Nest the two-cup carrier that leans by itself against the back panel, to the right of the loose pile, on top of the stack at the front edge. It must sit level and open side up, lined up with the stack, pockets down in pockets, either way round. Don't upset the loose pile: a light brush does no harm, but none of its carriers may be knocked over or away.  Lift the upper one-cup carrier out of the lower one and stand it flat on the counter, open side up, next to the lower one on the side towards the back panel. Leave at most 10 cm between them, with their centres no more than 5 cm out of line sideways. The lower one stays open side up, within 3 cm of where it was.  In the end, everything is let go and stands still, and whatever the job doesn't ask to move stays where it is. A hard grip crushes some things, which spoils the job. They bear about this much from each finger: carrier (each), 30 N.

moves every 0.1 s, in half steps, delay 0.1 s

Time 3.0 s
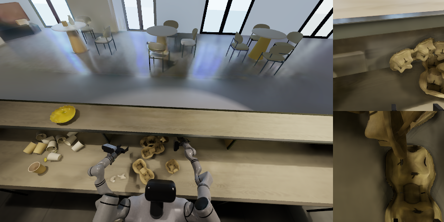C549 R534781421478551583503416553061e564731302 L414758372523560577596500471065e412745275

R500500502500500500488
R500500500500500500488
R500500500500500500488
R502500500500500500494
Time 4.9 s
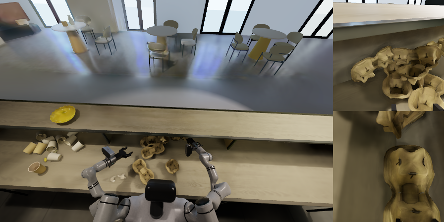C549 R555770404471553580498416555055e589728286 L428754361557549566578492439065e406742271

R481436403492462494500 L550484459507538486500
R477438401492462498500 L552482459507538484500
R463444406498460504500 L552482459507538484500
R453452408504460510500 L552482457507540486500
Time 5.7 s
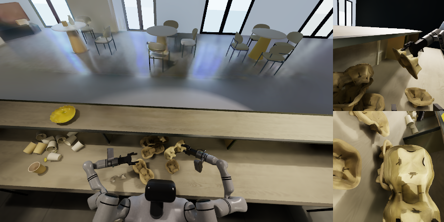C549 R536749365426542553476410538055e600724270 L449748343593526527531489406065e402738279

R408468419522460539500 L552482457507540486500e490480535
R408466421522460539500 L550482459507540486500e492478536
R408464419522460537500 L546482462507538486500
R406462419524458537500 L550480459509538486500
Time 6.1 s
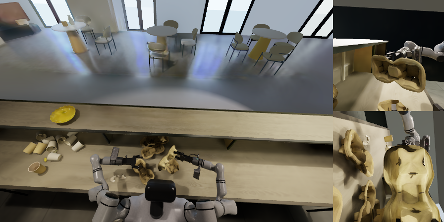C549 R518743348407513533492402516055e590735269 L460744334599515500501493400065e402735287

R408462419526458537500e430536540 L552482457509540486500
R408462419524458537500e426530546 L554482457507540486500
R443476451513474523500 L533488476504524492500e507484530
R479488485502492508500 L510496494500508498500e494490506
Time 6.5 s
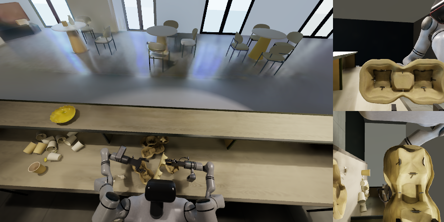C549 R500737332401486506514401499055e578741275 L470741326597506475475500403065e406732297

R498496500 L496498502
hold
hold
hold
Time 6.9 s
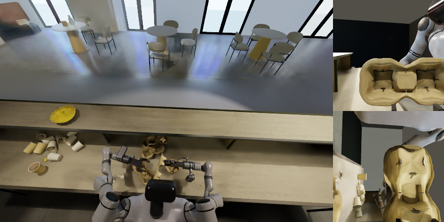C549 R499736331401484504516401498055e576742276 L470741326596505473473500404065e406731298

L528486493500502504500
L555472485502504508500
L565470483504504506500
L563474483502504506500
L551486483e501508490
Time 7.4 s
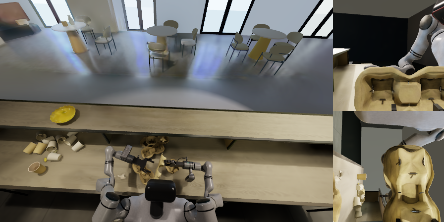C549 R499736331401484504516401499055e576742276 L481736323595511471471499404065e409734296

L541494486e496504490
L534502492
L534504490
L520504493498500500495
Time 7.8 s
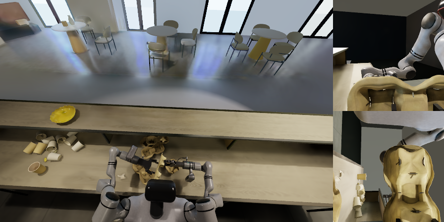C549 R499736331401484504516401499055e576742276 L489735321595512470470499405065e410736294

L506502498498500500495
L502500500500500500490
L502500500500500500490
L502502500500500500490
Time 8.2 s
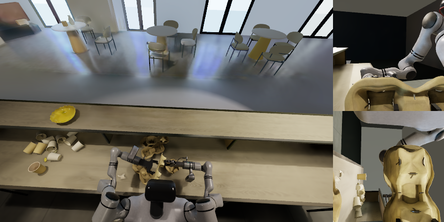C549 R499736331401484504516401499055e576742276 L491735320595512470470499405056e411737294

L502502500500500500490
L500500498500500500490
L500500498500500500490
L500500498500500500495
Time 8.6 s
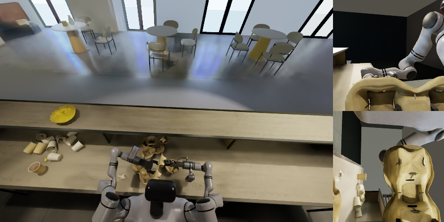C549 R499736331401484504516401499055e576742276 L491735320595512470470499405049e411737294

L500500500500500500495
L500500500500500500495
L500500500500500500505
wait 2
R500500500500500500514
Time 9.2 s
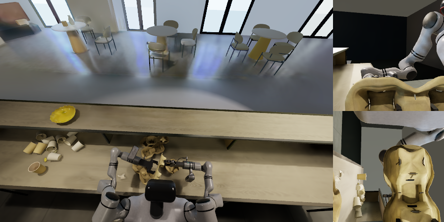C549 R499736331401484504516401499055e576742276 L491735320595512470470499405049e411737293

R500500500500500500510
R500500500500500500507
hold
hold
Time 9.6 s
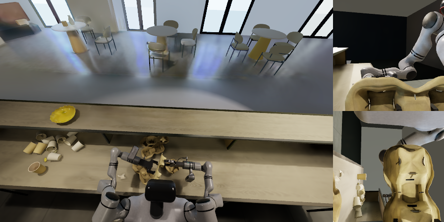C549 R499736331401484504516401499063e577741277 L491735320595512470470499405049e411737293

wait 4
R530508502502500496500
R558516505505498490500
R553526513515496471495 L474502507498496506500
R535532522522494455495 L449506517497494514500
R528538531527494445491 L447520519496484530500
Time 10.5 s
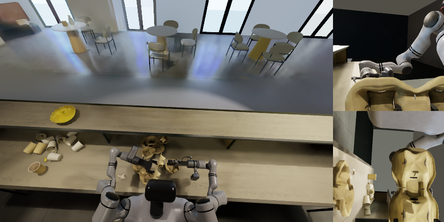C549 R508740333400498502502400492061e583736280 L488735321595514472472497404049e409736293

R528542533527494441493 L457532516492476542500
R528544533529494438490 L461542514493472550500
R530544535529492438493 L461546516493468554500
R532542534529492438490 L459546514493470556500
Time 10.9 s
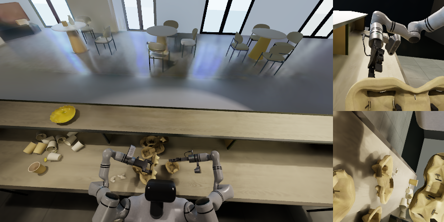C549 R513748339408539501463411473049e591726287 L479742324589542486492483402049e400732291

R532540536529492438493e508458536 L457546514493470556500
R532540536531492438491e500462536 L459544516493472556500
R528540535531492440494 L461542514493472556500
R530538537529492440490 L459542514495472556500
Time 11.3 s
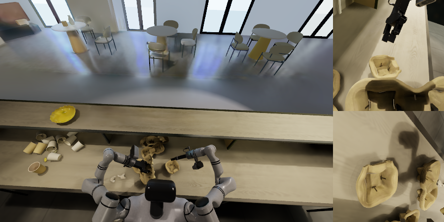C549 R519757346433574508432443455038e592717295 L471752326567575499524477406049e394723294

R532536538529492440493 L459540516495474556500
R517518525520494465500 L461538516493474556500
R504502510507498490500 L463536516493474554500
R504500504 L463536516493474554500
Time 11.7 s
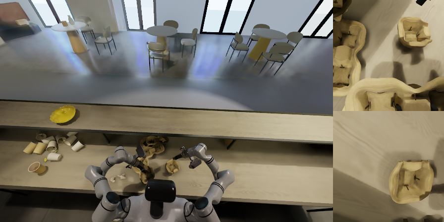C549 R523763352458589518421474445031e590711302 L462761328530595503552486416049e398712308

L465536516491474555500e573446566
R504502502 L482518509496488532500e542460538
R504502500 L498500508502500508500
hold
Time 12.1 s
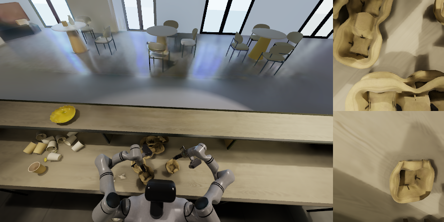C549 R523763352458589519420474445031e590711302 L457767330501600500566499424049e409705318

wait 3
R498514492502500494500 L498526500502496500500
R493526484501502488500 L500554500502494498500
R483544471503502478500 L500562496
R476558463506500470500 L502556498
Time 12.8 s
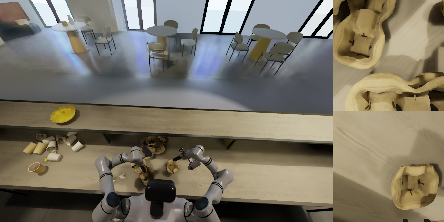C549 R523768349466592520417481447031e588712303 L456774331502600502567500426049e408708316

R474560463507498474500 L502546498
R476556469505498478500 L502538498
R483550481501498486500 L502524498
R486544491502498494500 L502512498
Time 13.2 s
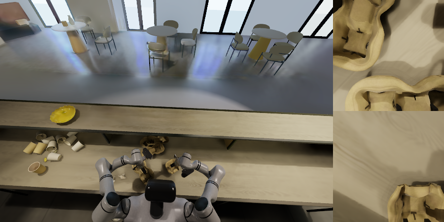C549 R520780343484596523415498447031e581716306 L457783331502600502567500426049e407713314

R494540498 L500506500500500500516
R494534496 L500504500500500500516
R496518500500500502525 L500502498500500500511
R498506498500500502525
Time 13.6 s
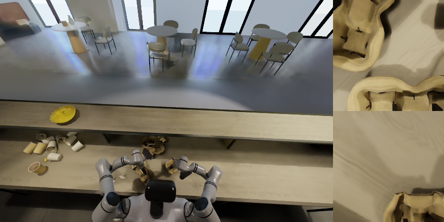C549 R519787342486596524415501447035e579719305 L457784331502600502567500426062e407714313

R498500500500500500516
R498500500500500500506
R496500500500500500506
R496500500500500500506
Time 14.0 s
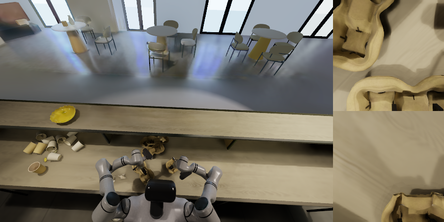C549 R519788342486596524415501447049e579720305 L457784331502600502567500426064e407714313

R498500500500500500506 L500482500
R500500500500500500506 L500466500
R500500500500500500506 L488444509500500496500
R500500500500500500506 L475430513500500494500
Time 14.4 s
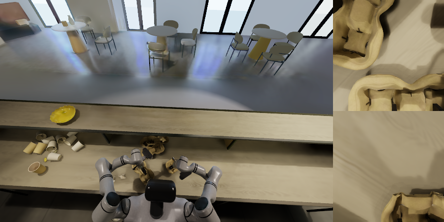C549 R519788342486596524415500447049e578720305 L456779330503600501568499426064e406712314

R500500500500500500506 L441434525501500486500
R500498500500500500506 L418444532501500480500
R500478500500500500506 L400450535499494478500
R500456500500500500506 L404448535499494476500
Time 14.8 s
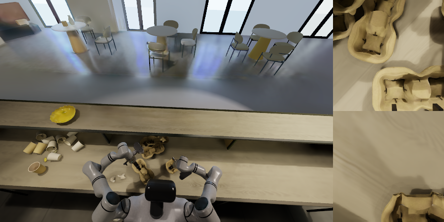C549 R519787342486596524415500448049e578719305 L445766336515599501565491425064e394705308

R500438500500498500506 L441470519499494488500
R500430500500498500506 L480492503
R500458502500500500506
R502488500500500500506
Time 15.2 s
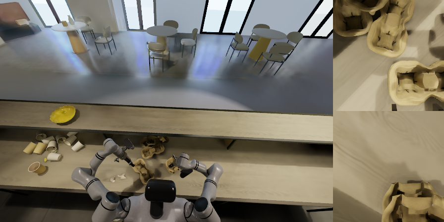C549 R518776342485596524415500447049e578714309 L435761339523597501566486426064e386702301

R502500498500500500506
R502500500500500500506
R502500500500500500506
R502500500500500500506
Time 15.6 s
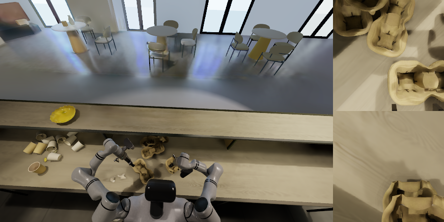C549 R519775342485596524415500447049e578713309 L435761339523597501566486426064e386702301

R500500500500500500506
R500500500500500500506
R500500500500500500506
R500498540500524500506
R502498580500548500506
R499496596502554500506
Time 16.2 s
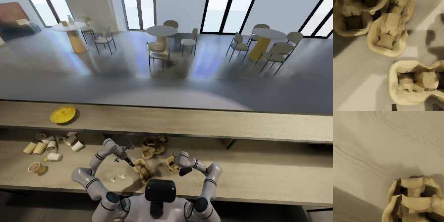C549 R520775347489596525409500459049e575713311 L435761339523597501566486426064e386702301

R497498592500554500506
R494504586500548500506
R494512580502540500506
R495530558500524500506
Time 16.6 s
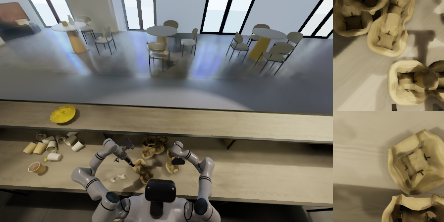C549 R521776366499596527400500497049e564710316 L435761339523597501566486426064e386702301

R494542540500508500506
R495550528500502500506
R495550524500500500506
R497538514500500500506
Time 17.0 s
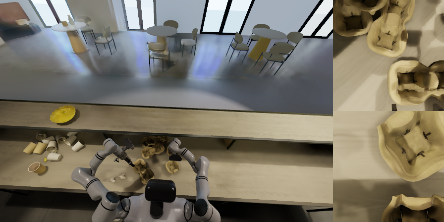C549 R520785375501596527400500504049e557710317 L435761339523597501566486426064e386702301

R496524506500500500506
R498512502500498500494
R500506500500500500494
R500502500500500500489
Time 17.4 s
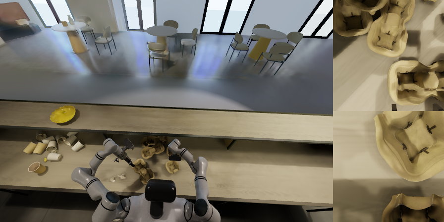C549 R520789377501596527400500504047e556712317 L435761339523597501566486426064e386702301

R498502500500500500493
hold
R500500500
R500500500
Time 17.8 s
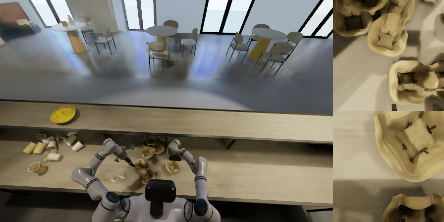C549 R520789377501596527400500504039e556712317 L435761339523597501566486426064e386702301

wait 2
R501472490
R501442482
R521438473500500500507
R536446464500500500507
R556458451498502500514
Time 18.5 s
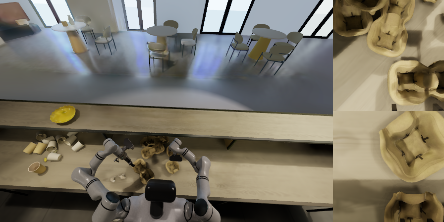C549 R521779372501596527400500503043e561710317 L435761339523597501566486426064e386702301

R563462447500502500511
R569466444500502498515
R567466447498502498510
R543480470498502500506
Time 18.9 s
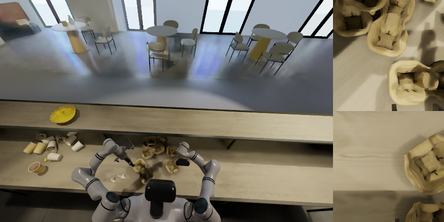C549 R533771361501596527400500503060e573709313 L435761339523597501566486426064e386702301

R518494491
hold
hold
hold
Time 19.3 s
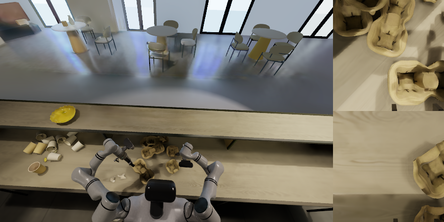C549 R537769359501596527400500504063e577709312 L435761339523597501566486426064e386702301

hold
hold
hold
hold
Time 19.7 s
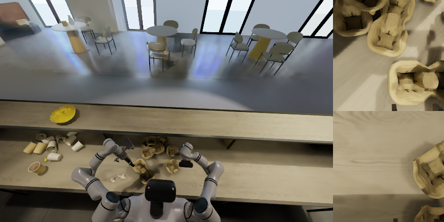C549 R537769358501596527400500504063e577709312 L435761339523597501566486426064e386702301

hold
hold
hold
hold
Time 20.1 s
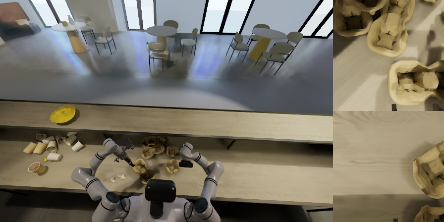C549 R537769358501596527400500504063e577709312 L435761339523597501566486426064e386702301

hold
hold
hold
hold
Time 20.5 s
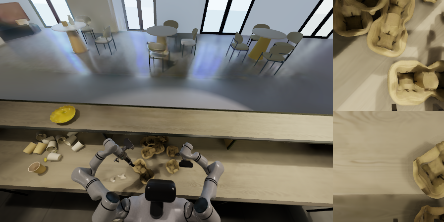C549 R537769358501596527400500504063e577709312 L435761339523597501566486426064e386702301

done
